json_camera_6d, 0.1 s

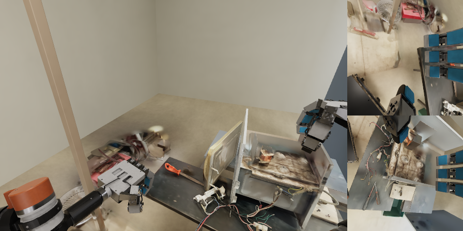R 421 82 508, -7 88 46, -70 29 -66, 88, tips -101 -49 145, -130 -155 145, -102 -172 142, -73 -187 139. L -128 313 611, -9 88 47, 4 -47 88, 41, tips -100 64 136, -102 120 137, -74 133 135, -44 142 127. Base. Camera 659, 1 -90 -43
{"right": {"position": [0.421, 0.082, 0.508], "rotation": [0.713, 0.371, -0.595, -0.698, 0.287, -0.657], "gripper": 0.088, "thumb": [-0.101, -0.049, 0.145], "index": [-0.130, -0.155, 0.145], "middle": [-0.102, -0.172, 0.142], "ring": [-0.073, -0.187, 0.139]}, "left": {"position": [-0.128, 0.313, 0.611], "rotation": [-0.995, -0.100, -0.013, 0.036, -0.472, 0.881], "gripper": 0.041, "thumb": [-0.100, 0.064, 0.136], "index": [-0.102, 0.120, 0.137], "middle": [-0.074, 0.133, 0.135], "ring": [-0.044, 0.142, 0.127]}, "base": [0.000, 0.000, 0.000]}

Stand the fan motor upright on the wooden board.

{"right": {"position": [0.421, 0.082, 0.508], "rotation": [0.713, 0.370, -0.595, -0.697, 0.287, -0.657], "gripper": 0.089, "thumb": [-0.101, -0.049, 0.145], "index": [-0.130, -0.155, 0.145], "middle": [-0.102, -0.171, 0.142], "ring": [-0.073, -0.188, 0.139]}, "left": {"position": [-0.128, 0.313, 0.611], "rotation": [-0.995, -0.100, -0.014, 0.035, -0.471, 0.882], "gripper": 0.041, "thumb": [-0.100, 0.065, 0.136], "index": [-0.102, 0.120, 0.137], "middle": [-0.073, 0.133, 0.134], "ring": [-0.043, 0.141, 0.127]}, "base": [0.006, 0.008, 0.004]}
